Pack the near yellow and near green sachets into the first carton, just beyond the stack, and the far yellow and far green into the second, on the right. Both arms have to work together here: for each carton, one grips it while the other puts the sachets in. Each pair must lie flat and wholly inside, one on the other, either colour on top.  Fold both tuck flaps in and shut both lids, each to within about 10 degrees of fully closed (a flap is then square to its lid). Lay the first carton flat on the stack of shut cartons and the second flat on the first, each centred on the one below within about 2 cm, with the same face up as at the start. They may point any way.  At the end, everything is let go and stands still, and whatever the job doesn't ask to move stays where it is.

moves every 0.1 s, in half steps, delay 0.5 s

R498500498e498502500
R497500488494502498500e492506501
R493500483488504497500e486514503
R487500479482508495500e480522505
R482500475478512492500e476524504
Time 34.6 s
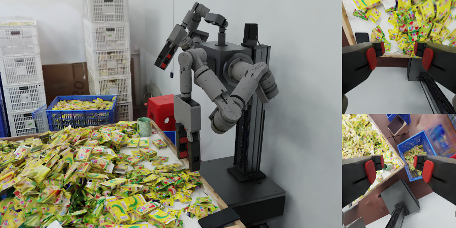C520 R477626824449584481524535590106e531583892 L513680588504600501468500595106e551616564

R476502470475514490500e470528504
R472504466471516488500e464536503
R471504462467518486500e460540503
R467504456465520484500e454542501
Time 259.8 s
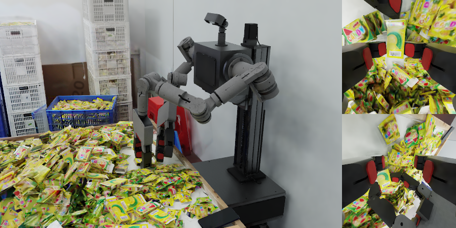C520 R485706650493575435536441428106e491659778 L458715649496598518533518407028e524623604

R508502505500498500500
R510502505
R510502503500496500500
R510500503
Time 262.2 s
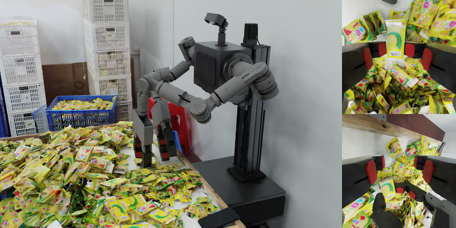C520 R491707655519581444529441425106e484651774 L458715649496598518533518407028e524623604

R476488476492496505500
R479502483494498502500
R486514493
R494516500
R498512502
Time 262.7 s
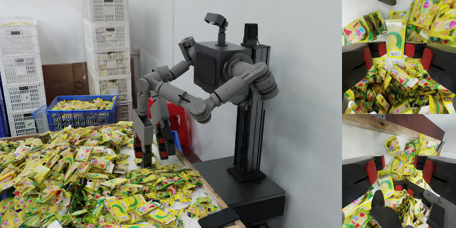C520 R489704654519580444529441425106e483649773 L458715649496598518533518407028e524623604

R500510502
R500510504e512510501
R500510504e512512503
R500510504
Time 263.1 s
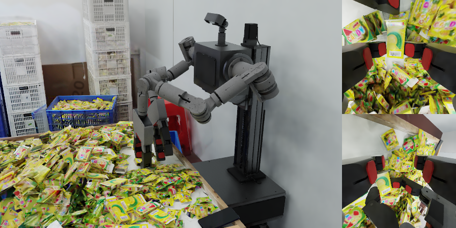C520 R486705651519579442531439427106e482649773 L458715649496598518533518407028e524623604

R502506504
R508502505
R510502505
R510502505500500498500
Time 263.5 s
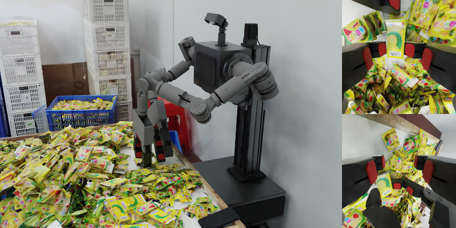C520 R486706651520578441531438428106e483650774 L458715649496598518533518407028e524623604

R510504507
R510504507
R506502504
hold
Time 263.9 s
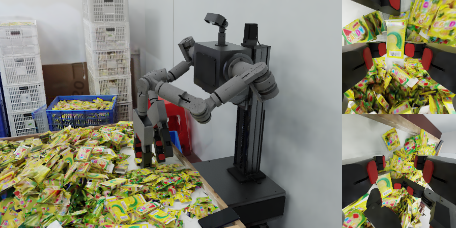C520 R486707651519578440532438428106e484651774 L458715649496598517533518407028e524623604

hold
hold
L494500498
L490498497
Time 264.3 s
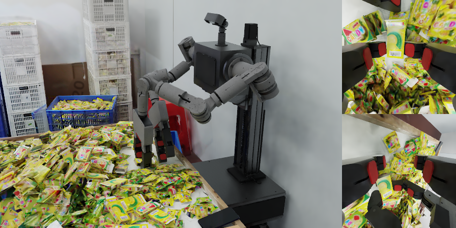C520 R488707652520578441532438429106e485652775 L458715649496598517533518407028e524623604

L490498497500500502500
L490498497
L488498497498500504500
L488498499
L490498501500500504500
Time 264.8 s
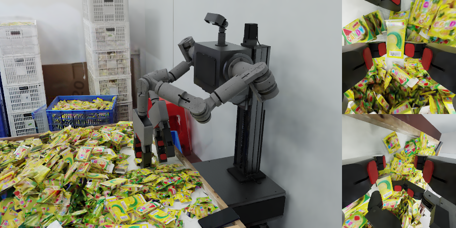C520 R489707652520578441531438428106e485653775 L457715649496598518533518407028e524623604

L488498501
L494500500
hold
hold
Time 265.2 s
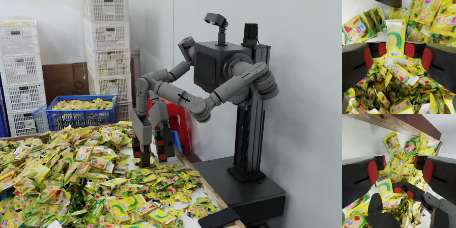C520 R489707653520578441531438428106e485653775 L455714649494598518533518407028e523622604

hold
hold
R500492498
R500486500
